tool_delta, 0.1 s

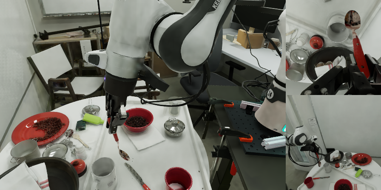R -86 336 379, -23 97 -8, 40 2 -92, 18. Camera 638, 0 52 85, 100 0 0

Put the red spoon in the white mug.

R459483520497501498482
